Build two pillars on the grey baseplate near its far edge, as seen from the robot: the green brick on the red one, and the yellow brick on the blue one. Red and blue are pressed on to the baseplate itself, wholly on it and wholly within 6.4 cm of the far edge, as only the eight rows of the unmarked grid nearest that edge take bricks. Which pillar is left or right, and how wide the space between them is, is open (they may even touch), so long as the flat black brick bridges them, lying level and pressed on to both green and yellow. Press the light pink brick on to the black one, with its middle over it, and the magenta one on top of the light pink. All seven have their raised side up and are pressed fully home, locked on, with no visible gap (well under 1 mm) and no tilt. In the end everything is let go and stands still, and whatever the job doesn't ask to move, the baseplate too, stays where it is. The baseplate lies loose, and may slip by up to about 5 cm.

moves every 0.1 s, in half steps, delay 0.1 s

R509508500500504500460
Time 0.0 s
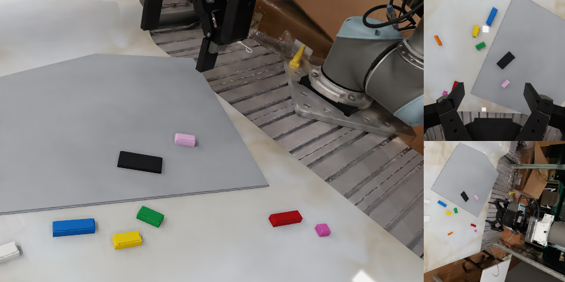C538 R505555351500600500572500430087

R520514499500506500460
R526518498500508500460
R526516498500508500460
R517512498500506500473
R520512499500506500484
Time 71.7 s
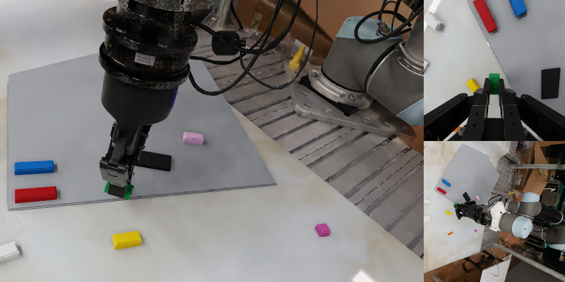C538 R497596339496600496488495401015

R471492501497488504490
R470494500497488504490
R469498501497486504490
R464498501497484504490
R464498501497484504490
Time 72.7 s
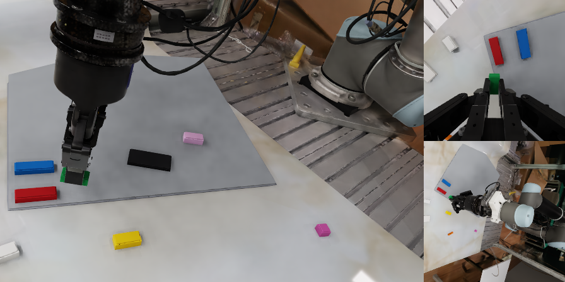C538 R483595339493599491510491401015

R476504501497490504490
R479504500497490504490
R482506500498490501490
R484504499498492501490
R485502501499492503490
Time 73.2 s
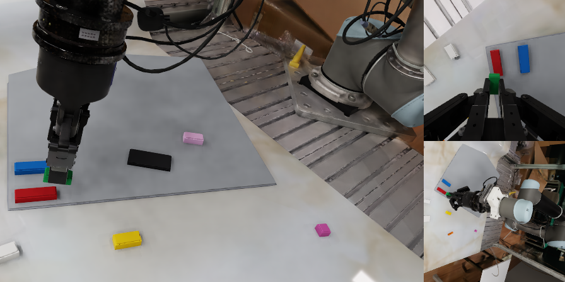C538 R478596339492599488519490402015

R487502500499494503490
R489504501499494503490
R492508502498494501490
R493506499496492502490
R494508501498492501490
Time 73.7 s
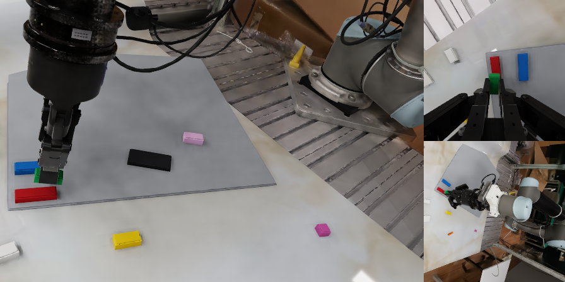C538 R476597339491599487524489404015

R494508501498494501490
R494506501
R496504500498496501490
R498506501
R496504500499494503490
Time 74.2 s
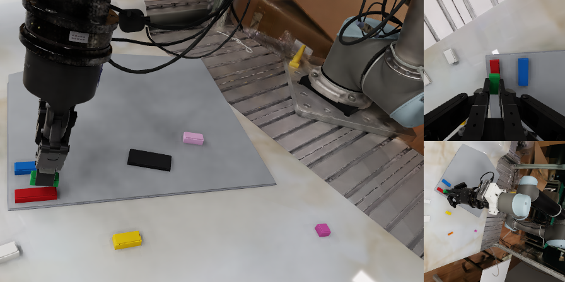C538 R475598339491599485528488405015

R496504500
R496506502500494500490
R496506502
R496506502500496500490
R496502500499496503490
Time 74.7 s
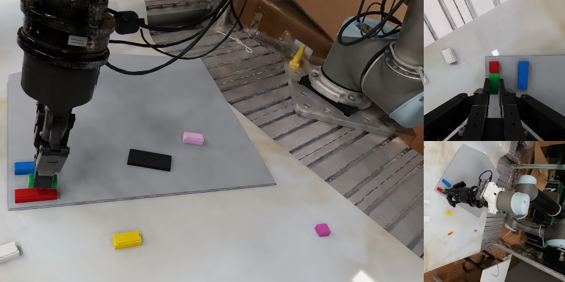C538 R474600339491598485532488406015

R496502500
R496504500498496501490
R496502500
hold
hold
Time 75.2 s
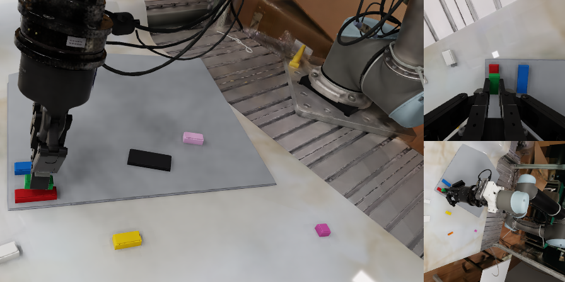C538 R473600339491598484535488407015

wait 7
R500504500
R499508498
R499510498
R500510500
R500506500
R499504498
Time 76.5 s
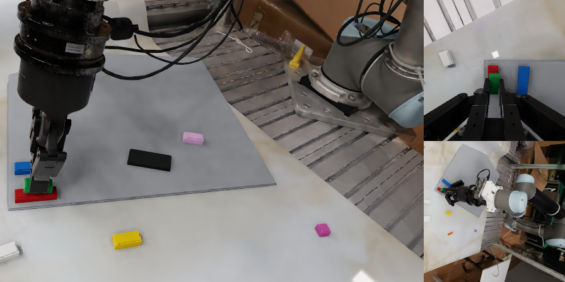C538 R473602339491598484535488407015

R501502497
R500502496
R500502496503500501490
R499502494
R502502495
R502502495503500501490
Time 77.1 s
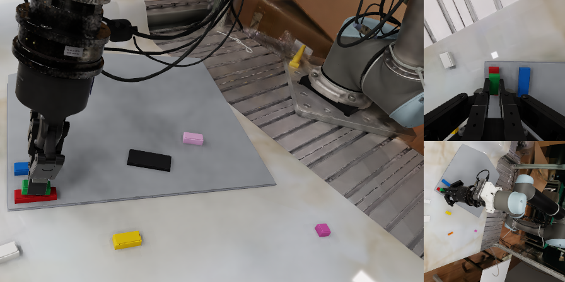C538 R472602339490598484535489407015

R504502495
R502502495
hold
R500502496502500499490
hold
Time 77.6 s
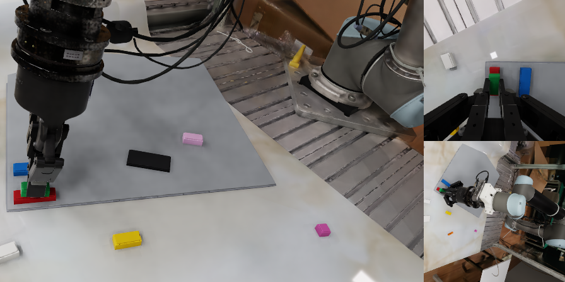C538 R472602338489598485535490407015

R500502496504500498490
R501502497505498497490
R501504497512498496490
R502504499516498496490
R502506499516500492490
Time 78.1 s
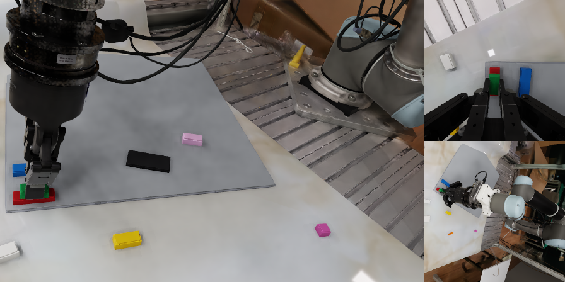C538 R472603337491599490535494407015

R503506501517500489490
R503508501511500487490
R504508503508500489490
R504506500503500492490
R504506500
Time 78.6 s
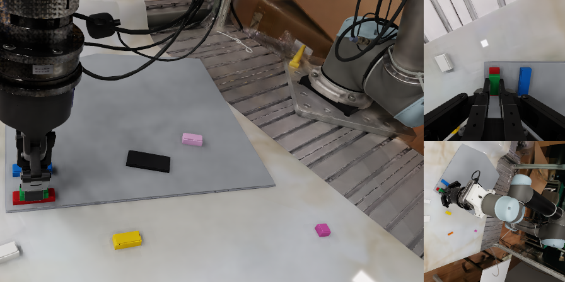C538 R472603337498600499535500406015

R503506501
R503506501
R504506500
R504506500
R503504501
R503506501
R504506500
R504506500
R504506500
R503506501
R503506501
R504506500
R504504500500500500514
R503500501500500500514
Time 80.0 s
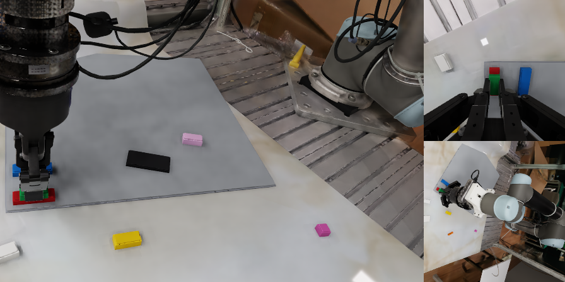C538 R472603337499600500535500406015

R514474497500500500514
R523446492502500499507
R527444488
R526462489
R527480491
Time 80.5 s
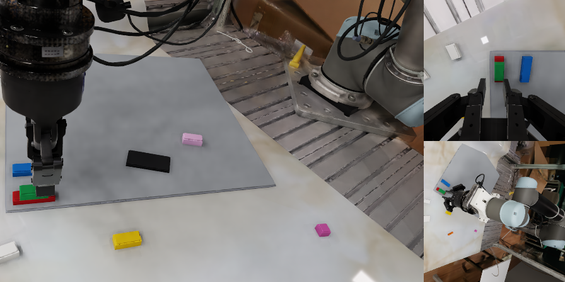C538 R476597336500600500535500406029

R529482491
R528482490
R528480490
R529482491
R526484493
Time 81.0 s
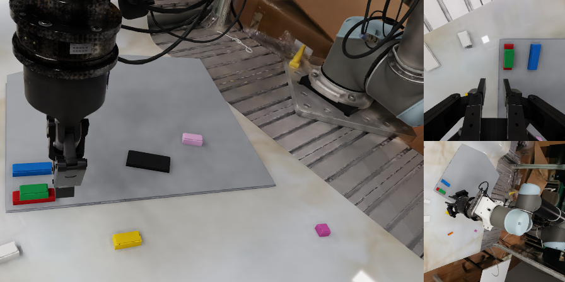C538 R482593334500600500535500406029

R525488491
R527492491
R531494490
R533494490
R530494489
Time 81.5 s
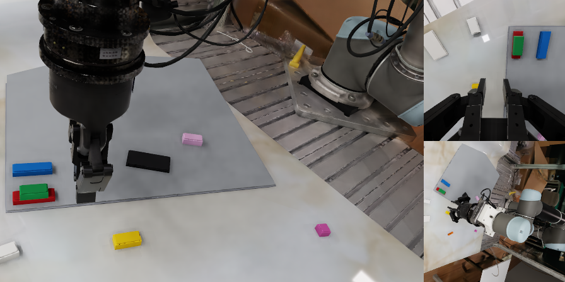C538 R489592332500600500535500406029

R528494490
R525494491500498500500
R525494491
R523496492
R517496493
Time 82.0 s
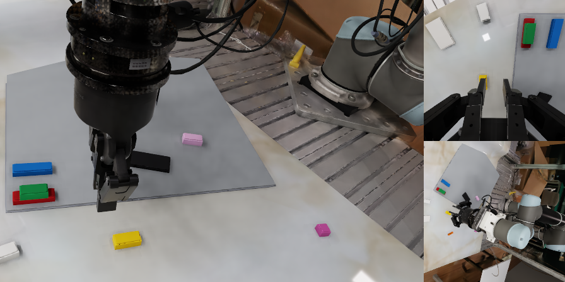C538 R495592330500600500536500407029

R513498495
R513500495
R515502494
R512502493
R511502494
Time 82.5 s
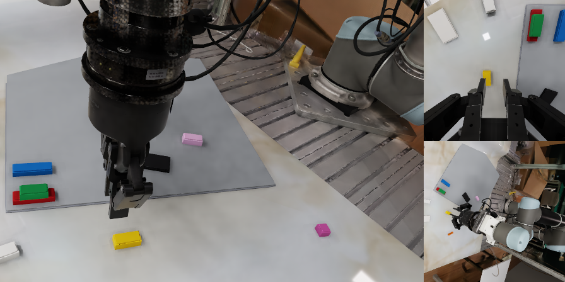C538 R498593329500600501536500407029

R511502494
R509500495
R509500495
R507500496
R507500496
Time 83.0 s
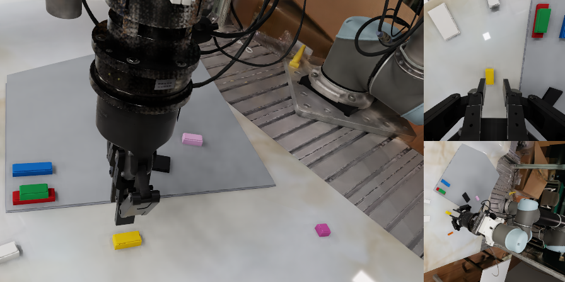C538 R500594328500600501536500407029

R507498496
R507498496
R505498497
R505498497
R505498497
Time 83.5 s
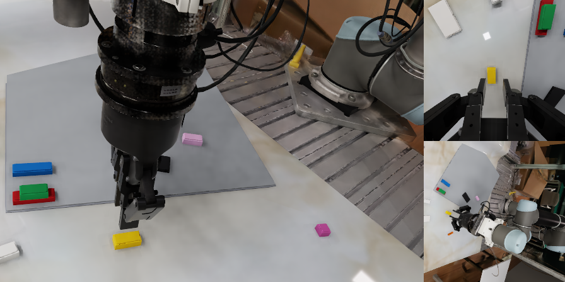C538 R501595328500600501536500407029

R505498497
R505498497
R505498497
R507498496
R505498497
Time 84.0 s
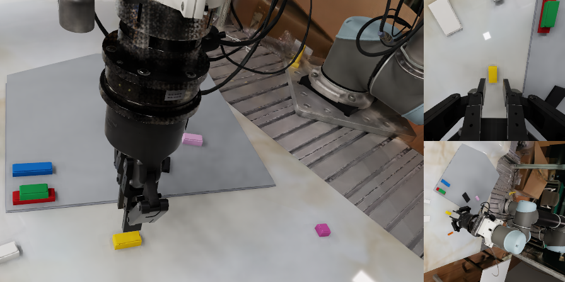C538 R502596328500600501536500407029

R505498497
R504496498
R504496498
R502496499
R502496499
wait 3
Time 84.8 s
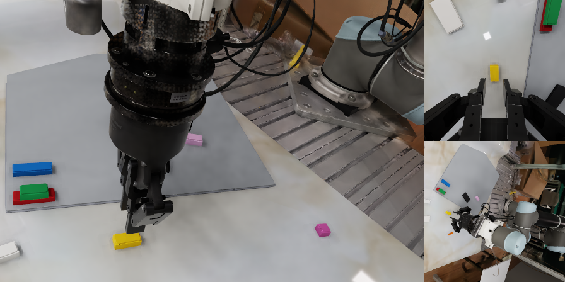C538 R503596327500600500536500407029

hold
R500508500500498500500
R500516500
R500520500
R500522500500498500500
R500520500
R501518502
R501516502
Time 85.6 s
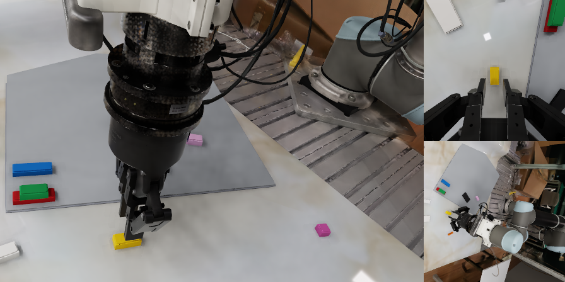C538 R503599327500600500537500407029

R500516500
R500516500
R500516500
R501514502
R500512500
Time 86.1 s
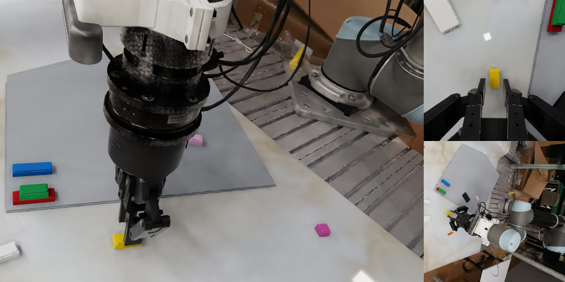C538 R503601327500600500537500407029

R500512500
R500512500
R501512502
R501510502
R500510500
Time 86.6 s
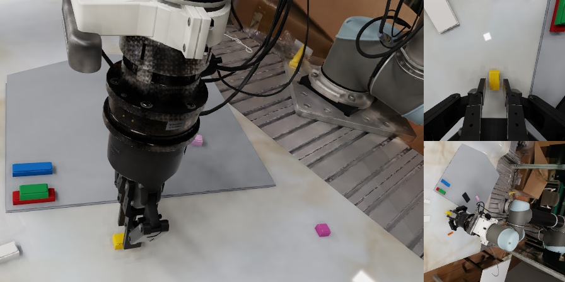C538 R503603327500600500537500407029

R500510500
R500510500
R501510502
R500510500
R500510500
